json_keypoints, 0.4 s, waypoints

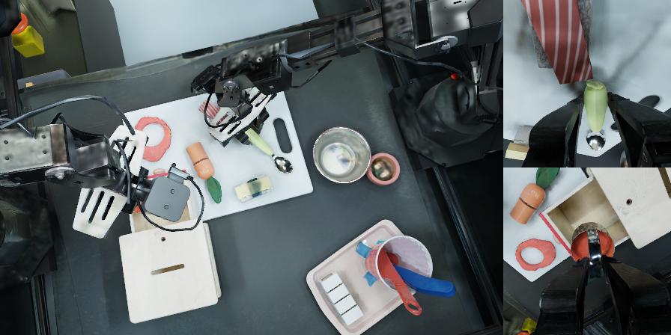R 23 -155 193, 7 8 -99, 82 -57 1, 12. L -76 62 19, 15 10 -98, -52 85 0, 23. Camera 156 -8 769, -21 7 -97, 26 96 1
{"right": {"points": [15.2, -164.3, 312.8, 10.0, -146.2, 193.2, 36.5, -164.4, 193.6]}, "left": {"points": [-94.1, 50.3, 137.0, -87.3, 80.0, 19.0, -65.1, 43.6, 18.8]}}

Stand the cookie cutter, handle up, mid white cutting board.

{"right": {"points": [15.3, -164.3, 312.8, 12.7, -148.2, 193.3, 33.5, -162.4, 193.6]}, "left": {"points": [-93.8, 50.9, 139.2, -90.1, 85.8, 21.1, -61.2, 38.5, 21.0]}}
